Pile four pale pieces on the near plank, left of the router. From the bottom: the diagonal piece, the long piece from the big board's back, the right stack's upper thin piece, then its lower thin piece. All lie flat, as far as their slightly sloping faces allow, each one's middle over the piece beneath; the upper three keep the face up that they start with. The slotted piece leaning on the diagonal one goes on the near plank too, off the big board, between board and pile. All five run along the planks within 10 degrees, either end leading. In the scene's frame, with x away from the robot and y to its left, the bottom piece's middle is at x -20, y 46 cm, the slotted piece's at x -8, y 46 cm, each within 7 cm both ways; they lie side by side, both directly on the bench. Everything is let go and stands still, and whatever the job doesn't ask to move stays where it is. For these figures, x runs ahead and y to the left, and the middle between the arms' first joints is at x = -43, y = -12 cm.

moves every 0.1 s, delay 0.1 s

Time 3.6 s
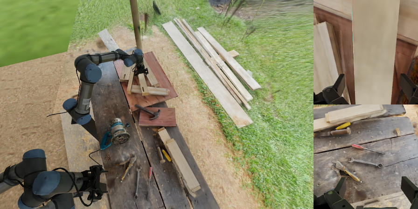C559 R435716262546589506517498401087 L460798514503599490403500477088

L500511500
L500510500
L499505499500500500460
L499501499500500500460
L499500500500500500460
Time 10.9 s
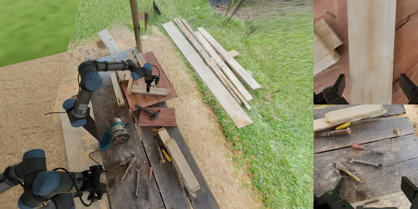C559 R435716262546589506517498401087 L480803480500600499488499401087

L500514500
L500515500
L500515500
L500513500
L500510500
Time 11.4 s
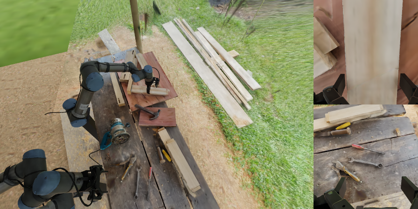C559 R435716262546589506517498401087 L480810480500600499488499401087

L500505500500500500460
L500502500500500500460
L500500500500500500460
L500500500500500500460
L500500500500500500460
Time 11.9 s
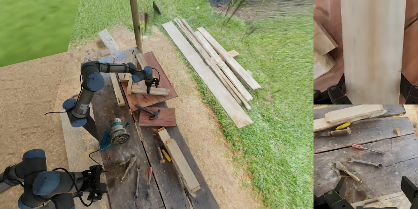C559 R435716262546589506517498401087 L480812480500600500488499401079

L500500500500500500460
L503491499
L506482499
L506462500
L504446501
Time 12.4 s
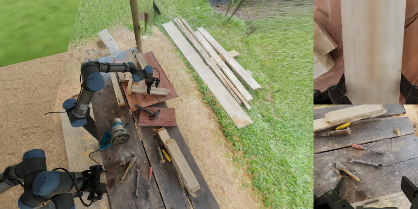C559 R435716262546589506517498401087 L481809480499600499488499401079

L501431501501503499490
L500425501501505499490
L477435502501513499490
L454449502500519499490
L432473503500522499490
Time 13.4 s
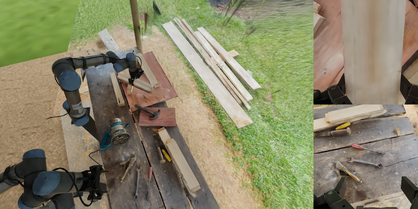C559 R435716262546589506517498401087 L443777481499600499449498414079

L426497504501518499490
L426497504500519499490
L425497503500518499490
L425498503500519500490
L425499503501518500490
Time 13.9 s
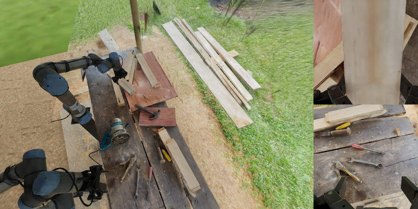C559 R435716262546589506517498401087 L409777482499600498426498432079

L425500504500519500490
L426509503500519500490
L428517503500521500490
L440537502501516500490
L450549503501511499490
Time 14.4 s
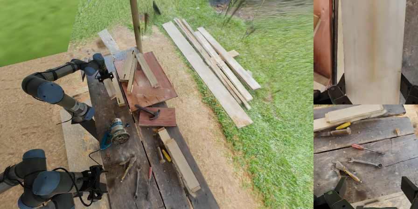C559 R435716262546589506517498401087 L376781484498600499409498458079

L471563501500505500490
L484566502
L497559500
L498548501
L500529501
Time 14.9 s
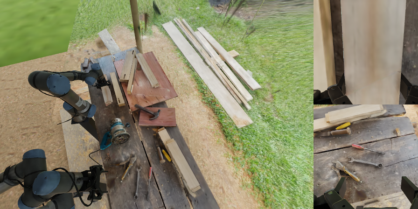C559 R435716262546589506517498401087 L365808484499600499406498465079

L500519500
L500509501
L500509501
L500505501
hold
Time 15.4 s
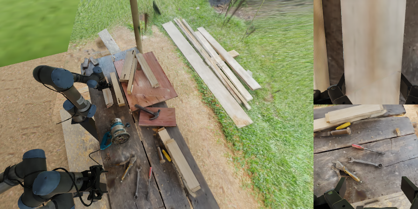C559 R435716262546589506517498401087 L365816484498600499406498465079

hold
hold
L500499501501500500514
L500499501501500500508
L500488501500500500508
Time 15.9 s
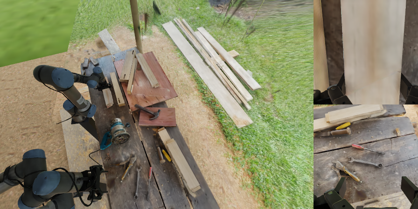C559 R435716262546589506517498401087 L365816484499600499406498465081

L500479500
L501462501
L501454500
L507440505501499499500
L513435509
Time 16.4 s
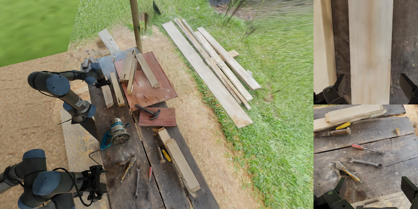C559 R435716262546589506517498401087 L365802484498600499406498465087

L531444523
L544459533
L556480541
L558490543500499500500
L560499543
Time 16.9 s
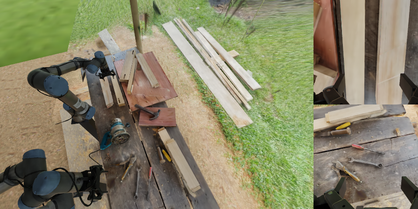C559 R435716262546589506517498401087 L382783497499600500407499464087

L561500545
L560502544
L561502544
L560502543
L560502543500499500500
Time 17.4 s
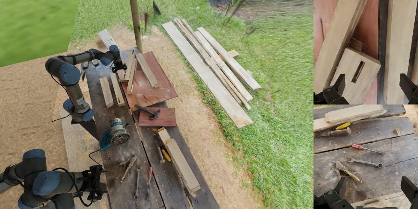C559 R435716262546589506517498401087 L410783517499600500407499463087

L560502543
L560502544
L560502544
L560502544
L560503543499499500500
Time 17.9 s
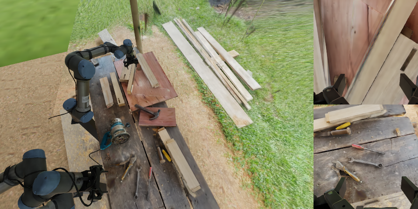C559 R435716262546589506517498401087 L437783537499600500407499462087

L560504543
L559513542
L558519541
L545535532500499500500
L534546524
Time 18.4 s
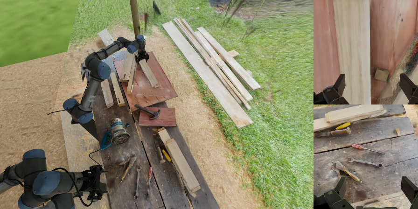C559 R435716262546589506517498401087 L464787557500600500408500461087

L516545511
L509535506
L501518500
L500510499
L500503499
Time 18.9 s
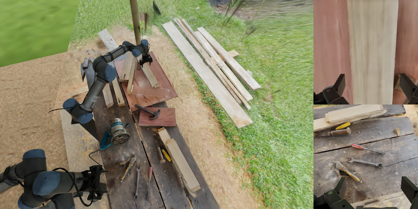C559 R435716262546589506517498401087 L470801561500600500408500461087

L500502499
hold
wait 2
L500506499
L499511498
L499515499
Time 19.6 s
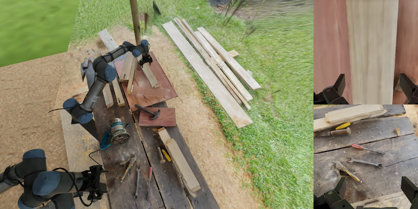C559 R435716262546589506517498401087 L470803561500600500408499461087

L500515499
L501514500
L500516499
L500515500
L499515500
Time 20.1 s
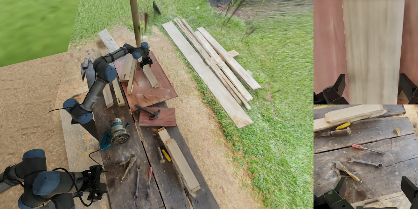C559 R435716262546589506517498401087 L470809561500600500408499461087

L499513500
L499512500
L500507500500500499460
L500504500500500499460
L499501500500500499460
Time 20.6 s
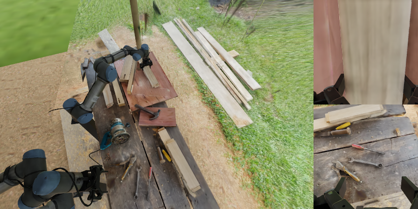C559 R435716262546589506517498401087 L470813561500600500408500461085

L499500500500500500460
L499500500500500500460
L499500500500500500460
hold
L499491500
L499481500
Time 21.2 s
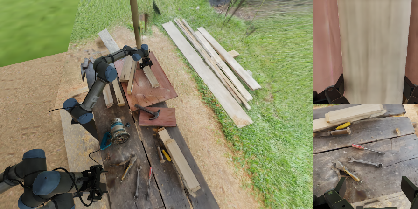C559 R435716262546589506517498401087 L470813561501600500408500461084

L500461501
L501446503
L500432502
L499427501
L484432489
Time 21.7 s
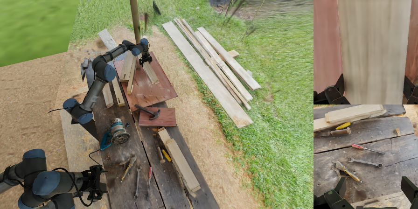C559 R435716262546589506517498401087 L470795560500600499408500461084

L469444478
L451466463
L446480461501501499490
L441493456
L442494458501501498490
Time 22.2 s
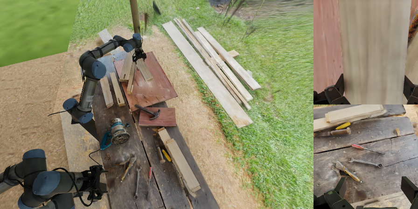C559 R435716262546589506517498401087 L452778547500600499408500461084

L442496457
L442497457
L442497457502501499490
L442496458
L442497457
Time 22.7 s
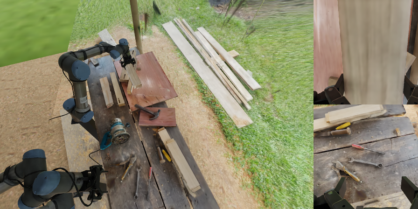C559 R435716262546589506517498401087 L426777527502600500407502462084

L442497457501500498490
L442497457
L441497457
L442498457
L442499457501501499490
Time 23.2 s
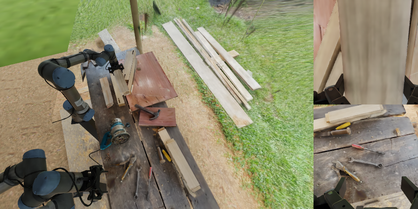C559 R435716262546589506517498401087 L399776507503600501407503463084

L443504457
L443508458501501498490
L448523461
L452534464
L468550475
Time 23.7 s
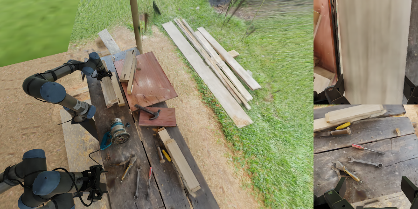C559 R435716262546589506517498401087 L373782488505600501407505464084

L479557485
L492552495
L496542498
L500525501
L500517500
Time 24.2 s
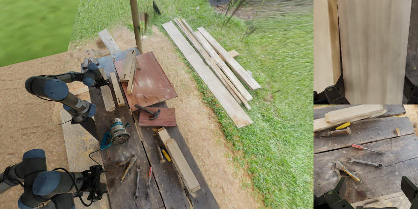C559 R435716262546589506517498401087 L366804482505600502407505464084

L500509500
L500509500
L500505501
hold
hold
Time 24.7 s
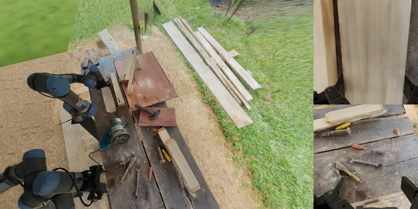C559 R435716262546589506517498401087 L366808482505600502407505464084

hold
L500499500501501500514
hold
L500489500
L499479500
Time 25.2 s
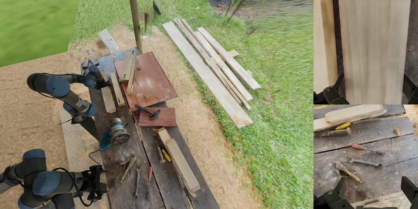C559 R435716262546589506517498401087 L366808482505600502407506464087

L498461500500497500500
L498452500499494500500
L486443510499488500500
L475441520499485500500
L457454534500484500500
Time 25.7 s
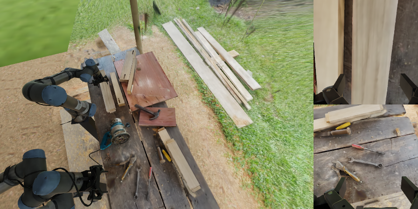C559 R435716262546589506517498401087 L363789484505600502411505456088

L449469540500486500500
L441488545500488501500
L440494546499488501500
L439499546499488501500
L439498547500488500500
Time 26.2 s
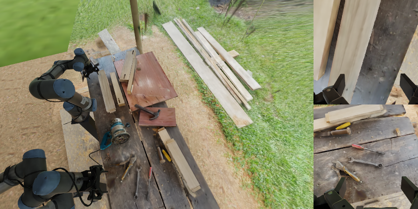C559 R435716262546589506517498401087 L339778503504600502422504437088

R509506503501503501500 L440498546500488500500
R517511506501505502500 L439498546500488500500
R533523511503511505500 L438498545499488500500
R543530514503514507500 L436499543499488500500
R554536517505517508500 L435500540499488500500
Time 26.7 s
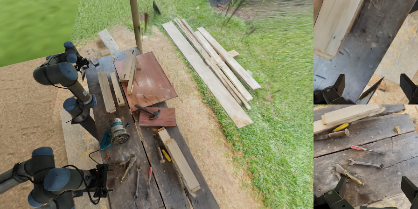C559 R445723265542591504505502400087 L308777526503600502437504422088

R557537519505517508500 L434501537499487501500
R558539519505518508500 L432502534500487501500
R559539520504519509500 L431502532500487501500
R558539519504519509500 L429503528500488500500
R559539520505519509500 L428503526499488500500
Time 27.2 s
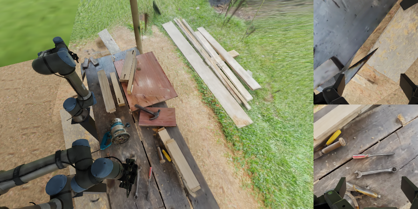C559 R469738273531595500479507402087 L281777540502600503453503412088

R558539519505518508500 L427504521499487500500
R559539520505518508500 L427505519499487500500
R559539519505518508500 L426506516499487500500
R559539519505519509500 L425506514499488500500
R558539519505519509500 L424506510499488500500
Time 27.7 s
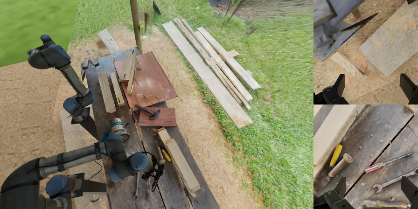C559 R496756282518598501451510413087 L247779550502600502471502404088

R558540520505519509500 L425507508499488500500
R558540520505519508500 L425508507499488500500
R559540519504519508500 L425508507499488500500
R558540519504517508500 L425508507499488500500
R558541519504517508500 L424507507500487501500
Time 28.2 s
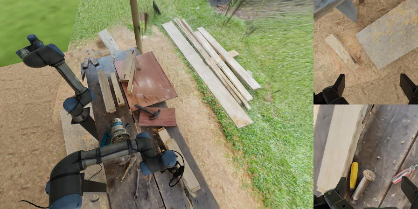C559 R522774291506600505427507432087 L213782554501600501490501401088

R556543519505516508500 L424507507500487501500
R554546518504517508500 L424508506499488500500
R544550514504515507500 L429508506499489499500
R535552511503514506500 L434508506499489500500
R519544506502508504500 L451506504500492500500
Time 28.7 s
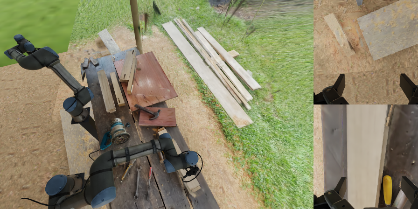C559 R546794299496599511412502453087 L179785557500600501509501400088

R509534503501503502500 L464505503499494500500
R501517500 L484503500
R500509499 L493502501
R500502499
hold
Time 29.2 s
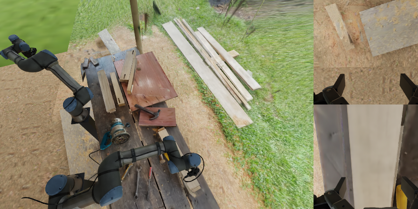C559 R549804301494599513410500457087 L167786558500600500516500401088

hold
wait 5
R500506499
R500511498
R501514499
R501513500
